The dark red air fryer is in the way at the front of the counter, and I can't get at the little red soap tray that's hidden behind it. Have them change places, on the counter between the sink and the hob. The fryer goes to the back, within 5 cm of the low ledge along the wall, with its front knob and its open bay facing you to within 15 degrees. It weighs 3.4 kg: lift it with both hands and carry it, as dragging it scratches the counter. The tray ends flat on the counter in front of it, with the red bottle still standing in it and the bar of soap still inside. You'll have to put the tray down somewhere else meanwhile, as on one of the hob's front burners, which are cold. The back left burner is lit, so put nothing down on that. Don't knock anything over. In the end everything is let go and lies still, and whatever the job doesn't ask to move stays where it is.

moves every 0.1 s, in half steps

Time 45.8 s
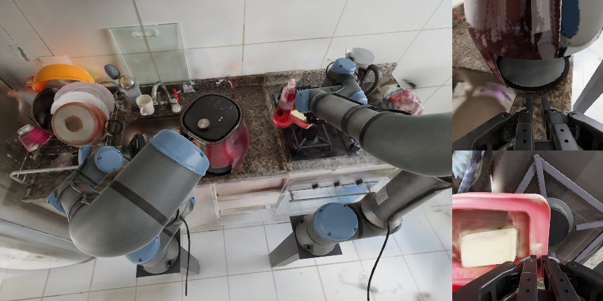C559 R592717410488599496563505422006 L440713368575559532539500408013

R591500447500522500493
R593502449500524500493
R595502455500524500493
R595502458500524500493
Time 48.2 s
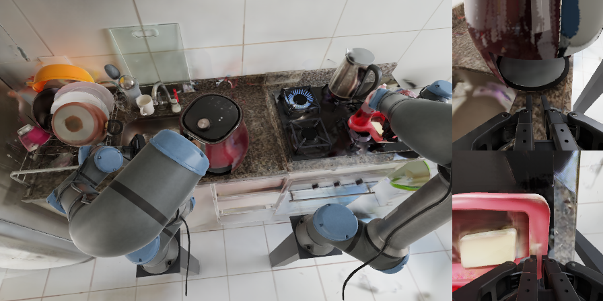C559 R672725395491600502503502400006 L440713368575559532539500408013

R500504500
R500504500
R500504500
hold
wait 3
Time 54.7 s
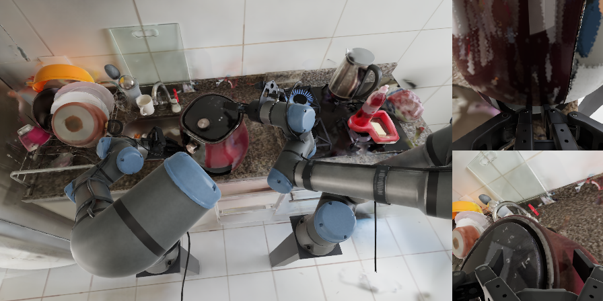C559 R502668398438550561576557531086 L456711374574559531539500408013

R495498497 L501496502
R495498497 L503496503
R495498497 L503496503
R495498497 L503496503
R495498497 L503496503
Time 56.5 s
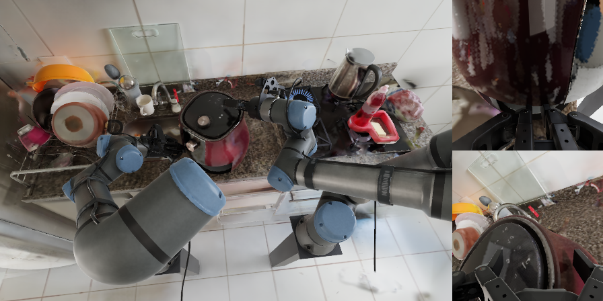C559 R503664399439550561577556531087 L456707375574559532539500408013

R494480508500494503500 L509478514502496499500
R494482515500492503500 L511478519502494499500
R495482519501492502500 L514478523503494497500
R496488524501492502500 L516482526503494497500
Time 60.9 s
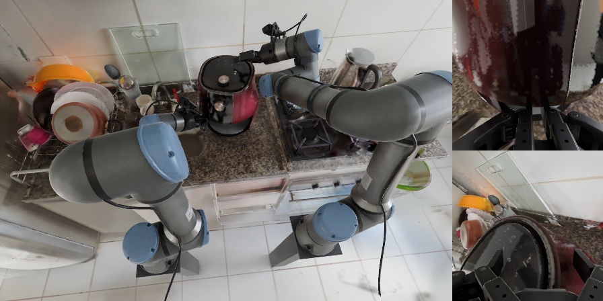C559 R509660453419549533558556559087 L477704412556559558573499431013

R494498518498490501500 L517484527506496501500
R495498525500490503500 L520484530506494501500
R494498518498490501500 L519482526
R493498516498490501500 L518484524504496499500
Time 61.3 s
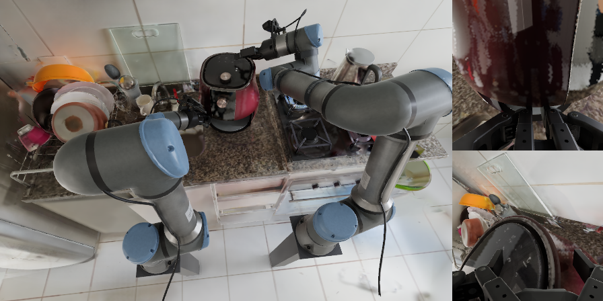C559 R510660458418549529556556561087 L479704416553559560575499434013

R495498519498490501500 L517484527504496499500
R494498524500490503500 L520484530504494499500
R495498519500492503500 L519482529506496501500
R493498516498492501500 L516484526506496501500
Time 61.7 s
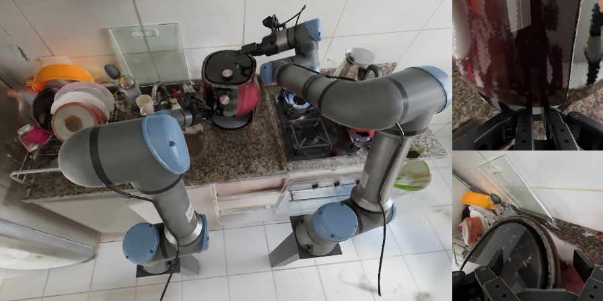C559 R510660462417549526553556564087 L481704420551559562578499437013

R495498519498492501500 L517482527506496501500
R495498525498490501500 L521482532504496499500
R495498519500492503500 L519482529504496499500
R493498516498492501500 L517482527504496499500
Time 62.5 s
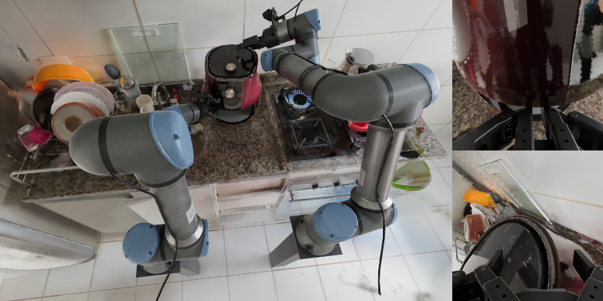C559 R511660473415549519548556567087 L485704428546560566583499444013

R495500522500490503500 L520482530504496499500
R494500524498490501500 L520484533504494499500
R494500518498492501500 L517482530507496499500
R494502518498492501500 L517484527507496499500
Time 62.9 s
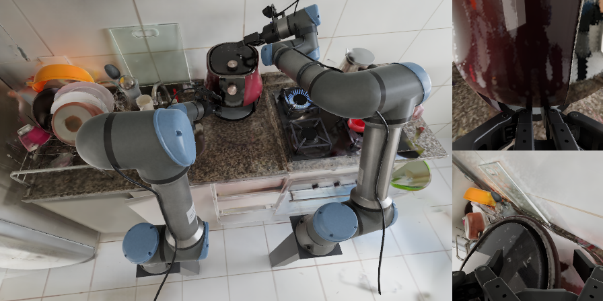C559 R512661478415550516545556569087 L488704432543559568585499447013

R495504519498492501500 L519486529506496501500
R494504521498492501500 L519486529504496499500
R494508515500494503500 L517490527504496499500
R493514511500494503500 L514494523504496499500
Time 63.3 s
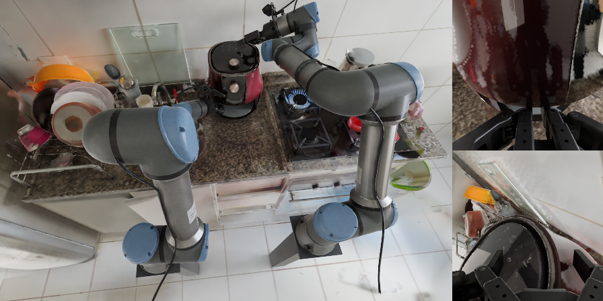C559 R512662482414549513543556571087 L490706435541560569586499450013

R494514508 L512496521506498501500
R491514502 L508496516507500499500
R492514496 L506496513507500499500
R491514495 L506494511507500499500
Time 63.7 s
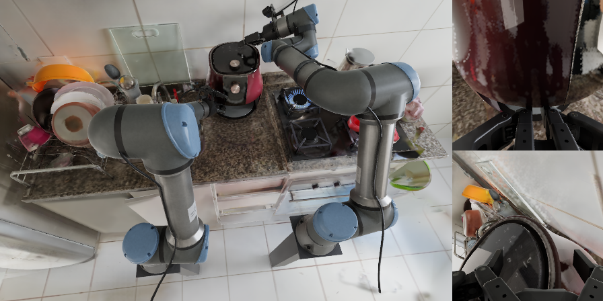C559 R512665484414549513543556571087 L491709437540559570587499451013

R493510498 L504494505
R494504499 L503492503
R494500499 L502494499
R497494500 L502496499
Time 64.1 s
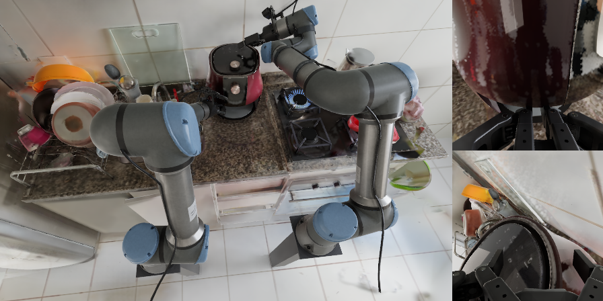C559 R512666484414549512542556571087 L491709437540559571587500451013

R498496501 L500498497
L500500500
L500502500
R501504502 L500502500
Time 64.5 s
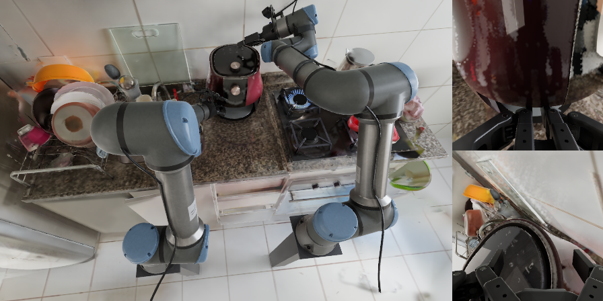C559 R512665484413549511541557571086 L491710436540558571587500451013

R501504502 L500500500
R501504502 L500500500
L500500500
R501502502 L500502500
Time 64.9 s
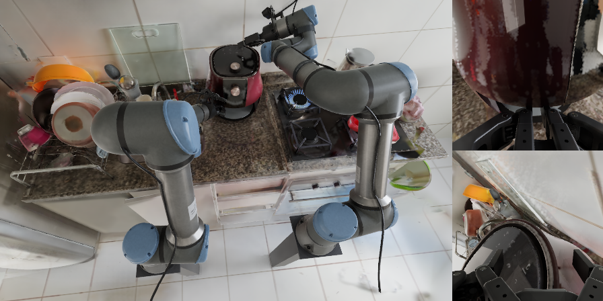C559 R512666484413549511541557571086 L490711436540558571587500451013

hold
L500500500
R500502500 L500500500
L500502500
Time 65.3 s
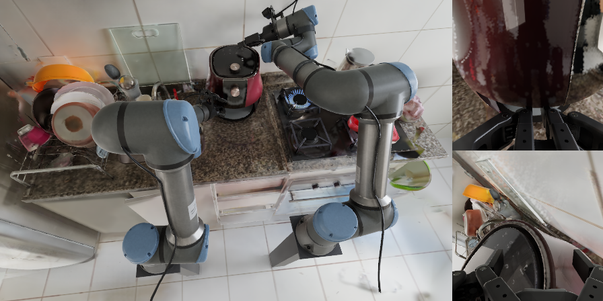C559 R512666484413549511541557571086 L490711436540558571587500451013

R501504502
L500502500
hold
hold
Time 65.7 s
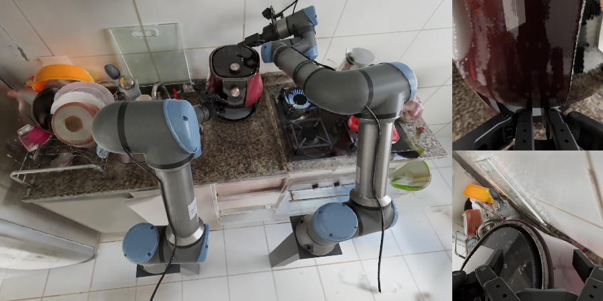C559 R512667484413549511541557571086 L490711436540557571587500451013

R499502498 L501500502
hold
R497504497 L503498503
hold
hold
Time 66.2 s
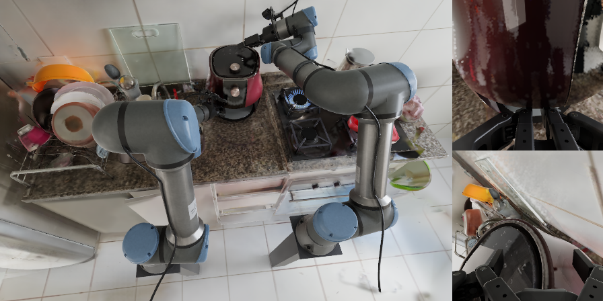C559 R512667484413549511541557571086 L490711436540558571587500451013

hold
hold
R502482499 L493502488
R502466499 L485506476
R517438489499500498500 L465504446
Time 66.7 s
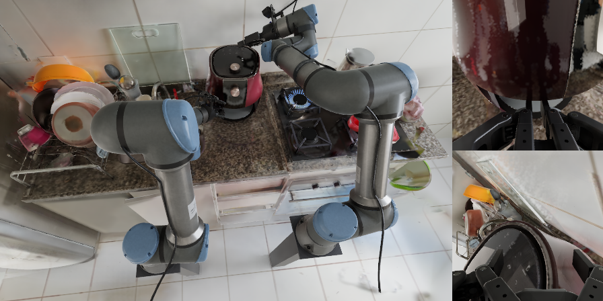C559 R512664484414549511541557571086 L489712433540557571587500450013

R527422480497502500500 L455496428
R563434448492512499494 L432474409
R585460421487522497494 L419456406
R609484399482530494489 L405438405
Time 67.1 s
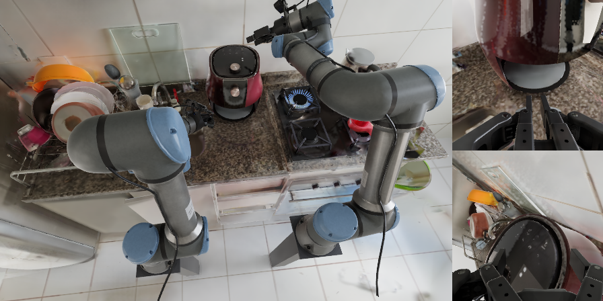C559 R522655476415550514546560565081 L478709420540557571587500450013

R607488398479530494494 L405432408
R610492398478532495489 L403428409
R609494396481532495493 L402428407
R613500398479534494489 L405428408
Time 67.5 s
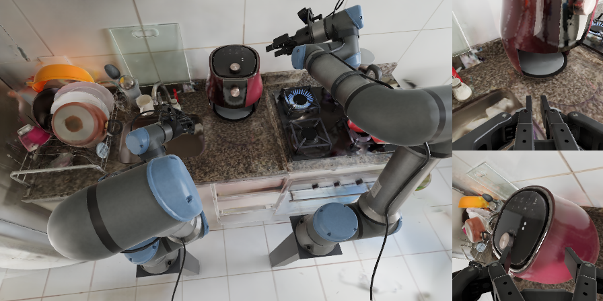C559 R544654455421557525561566544069 L459694401541558571587500450013

R611504399476534494494 L409432412
R572502437483522496495 L441454442
R571508438483526496494 L450464453
R584514432479532494494 L452464454
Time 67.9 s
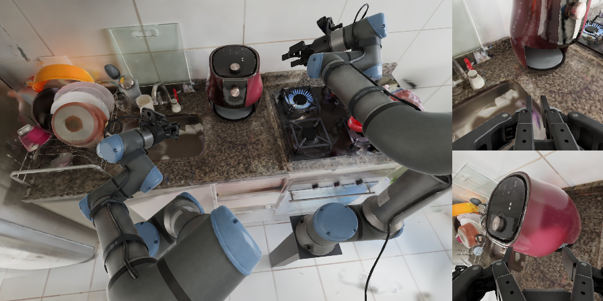C559 R559655441428563531569568524061 L447686389541558571587500450013

R618524407468548493490 L449460454
R618528410467550491495 L463470465
R614536412464554491492 L483488486
R613538417464556491500 L492494494
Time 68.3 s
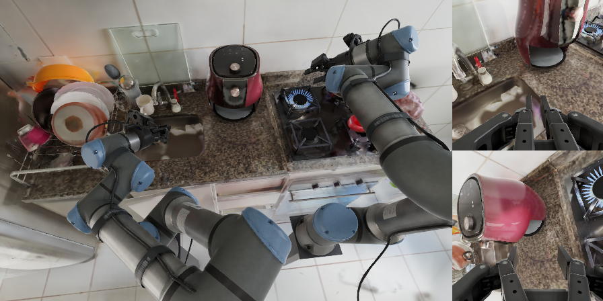C559 R580661425443574537575565486052 L441681384540557571587501450013

R611542421461558491493
R608542423461558491500
R606540424461556491492
R603540424463556489500
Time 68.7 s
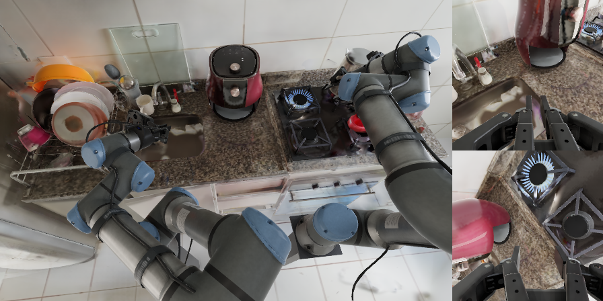C559 R600668411461586534565552445044 L441681384540557571587501450013

R605540423463556489492
R605542423463558489500
R609542422461558491493
R611544421461558491500
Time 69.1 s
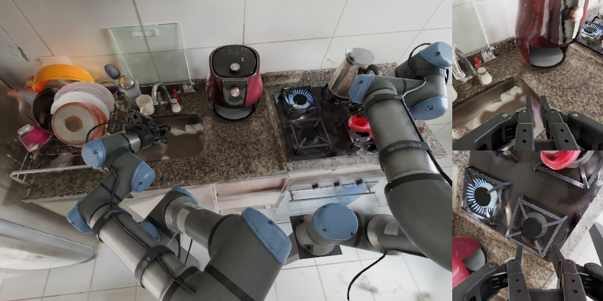C559 R617675398476594525545534417038 L441681384540557571587500450013

R619548430464552491493
R625554438467550491500
R629562461474542493495
R630566475476536494500
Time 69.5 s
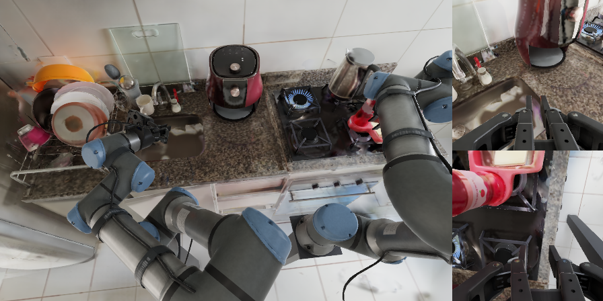C559 R639685387487599510517512402031 L441681384540557571587500450013

R628572500483526496500
R625572513486520496500
R609566521492512499500
R593556521493510498500
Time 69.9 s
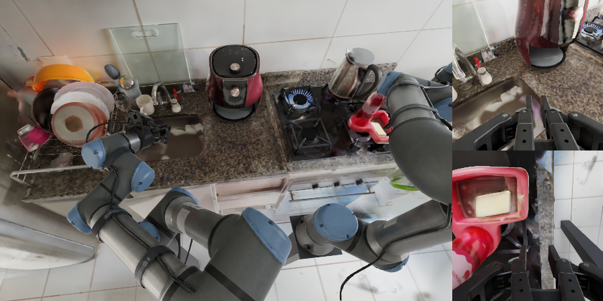C559 R664699388490600502503502400030 L441681384540557571587500450013

R564540517497506500500
R546528511497504500500
R522512505
R510504502
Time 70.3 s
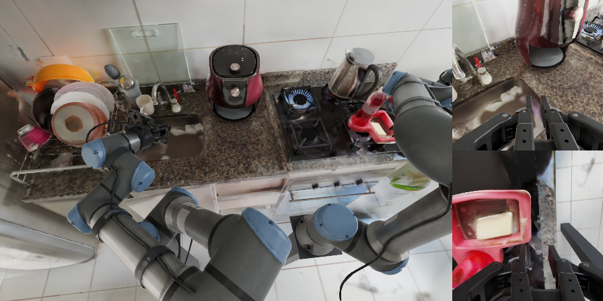C559 R671704390490600500501500400030 L441681384540557571587500450013

hold
hold
R502514506
R502528512
R501554517500498500500
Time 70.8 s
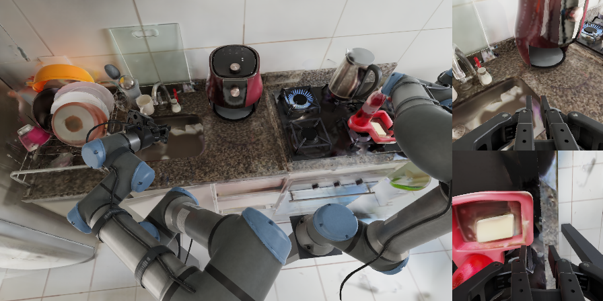C559 R672706391490600500501501400030 L441681384540557571587500450013

R500568518499496498500
R500568513
R499556506
R500542500
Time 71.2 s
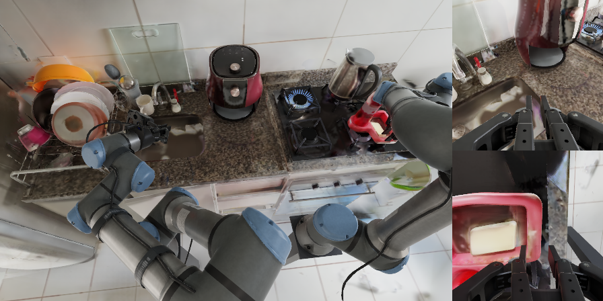C559 R672718394491600500502500400030 L441681384540557571587500450013

R499534498
R499526498
R499526498
R500526500
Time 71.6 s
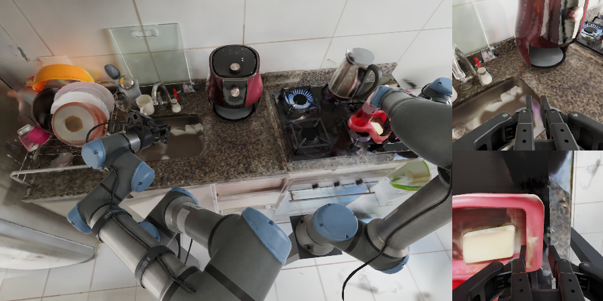C559 R672722394491600500502500400030 L441681384540557571587500450013

R500526500
R500516503500500500492
R498508507500500500492
R498502504500500500470
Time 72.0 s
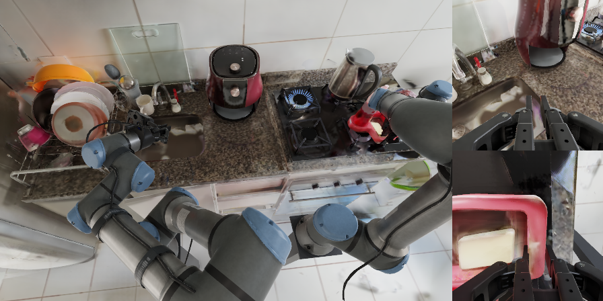C559 R672725394491600500503500400023 L441681384540557571587500450013

R498500504500500500477
R500500500500500500478
R500500500500500500493
R500500500500500500494
R500500500500500500494
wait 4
R498490501501500502494
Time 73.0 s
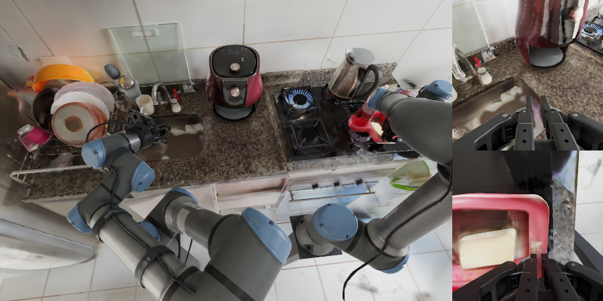C559 R672725394491600500503500400006 L441681384540557571587500450013

R498480501503500503494
R498468501507500505494
R501464502507500505494
R501466502507500505494
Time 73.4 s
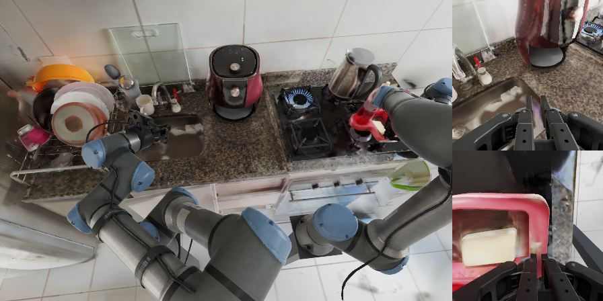C559 R672721394488599502502503400006 L441681384540557571587500450013

R500472503505500503494
R500484503
R500490503
R501496502
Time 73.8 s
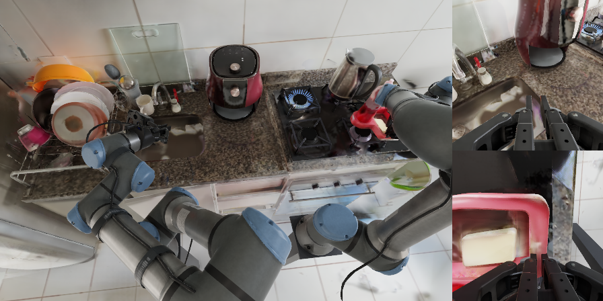C559 R671718395487599504502505400006 L441681384540557571587500450013

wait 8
R486500499500498500494
R472500497500494500494
R449502495498490501494
R438502494498488501494
R420502494498484501494
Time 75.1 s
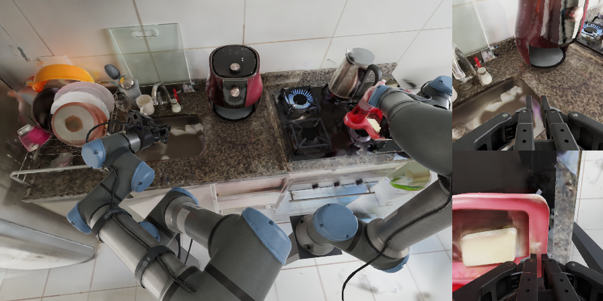C559 R664718394487599504507505400006 L441681384540557571587500450013

R408500493500482500494
R398500494500480500494
R394500492500478500494
R391500492500478500494
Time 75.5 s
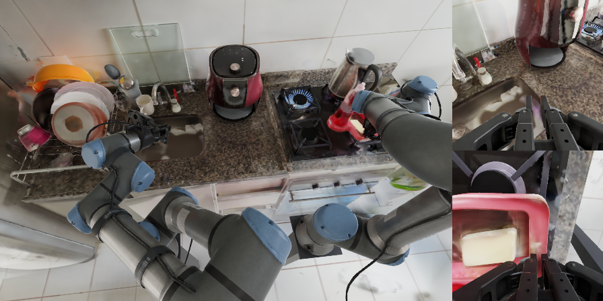C559 R647717393486599502520505402006 L441681384540557571587500450013

R390500493500478500494
R390500493500478500494
R390502493498478501494
R390502493500478500494
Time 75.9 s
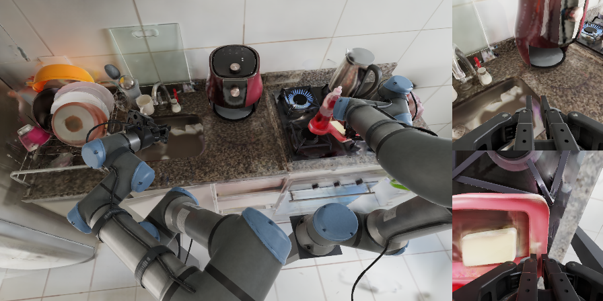C559 R625717392486599500535505406006 L441681384540557571587500450013

R390502493499480498494
R391500492499480498494
R391502492497480500494
R391502492498480501494
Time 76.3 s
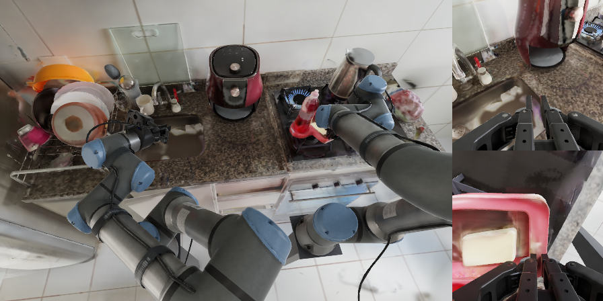C559 R607717391487599498545505411006 L441681384540557571587500450013

R391504492500482500494
R391502492500482500494
R393502493500482500494
R393502493500482500494
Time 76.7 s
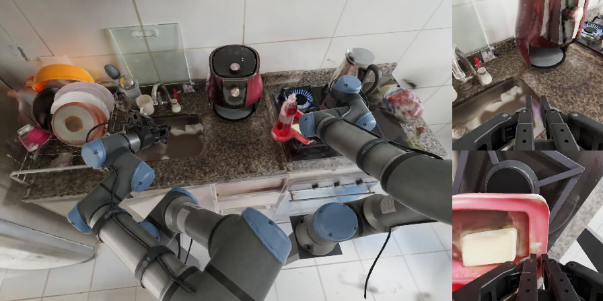C559 R587717390487599497556505417006 L441681384540557571587500450013

R393502493500482500493
R391504492499482498494
R391506494499482498494
R392512496499482498494
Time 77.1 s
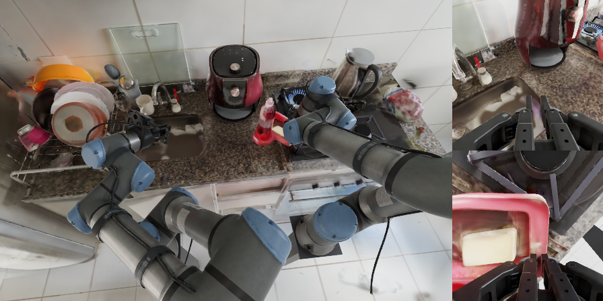C559 R567717389487599495565505424006 L441681384540557571587500450013

R394518497500482500493
R397530495500484500493
R400540495500484500493
R412558495499486498493
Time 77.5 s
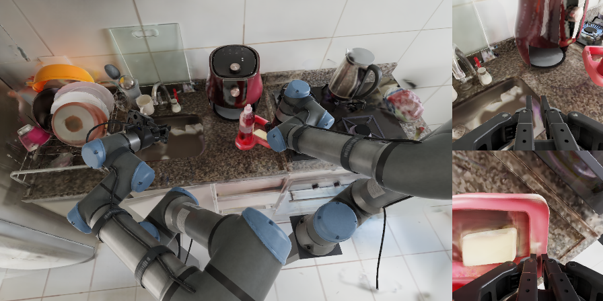C559 R546722389487599494574506432006 L441681384540557571587500450013

R421572496499488498494
R438574494499492498493
R446570495499492498493
R469560497499494496493
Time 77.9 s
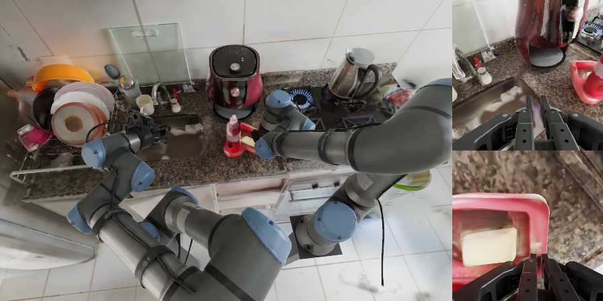C559 R534734388488599493577505437006 L441681384540557571587500450013

R482554497499496493493
R496542498499500490493
R499534496499500493493
R502518499
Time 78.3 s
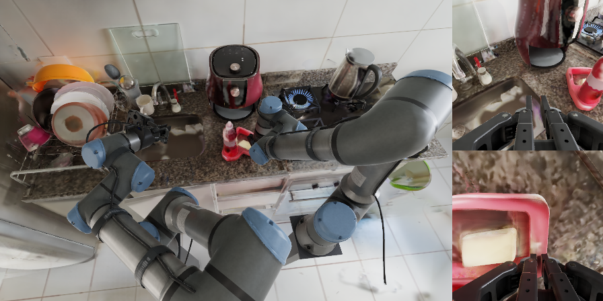C559 R532741388492599493578502438006 L441681384540557571587500450013

R503510497
R503504497
R503504497
R503504497
R503504497
R503504497
R503504497
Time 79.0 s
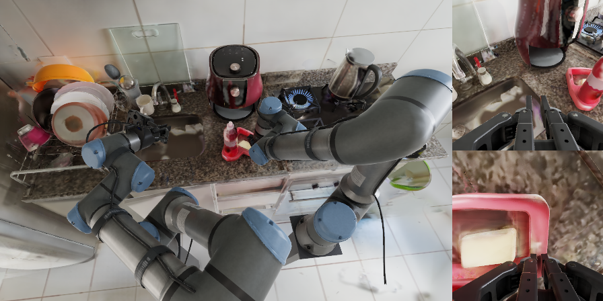C559 R532742388492599493578502438006 L441681384540557571587500450013

hold
hold
hold
hold
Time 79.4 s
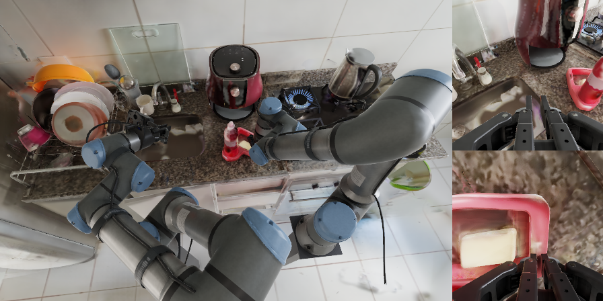C559 R533742388493599493578501438006 L441681384540557571587500450013

R503500497500500500524
R506500495500500500524
R506482495500500500524
R502464499500500500514
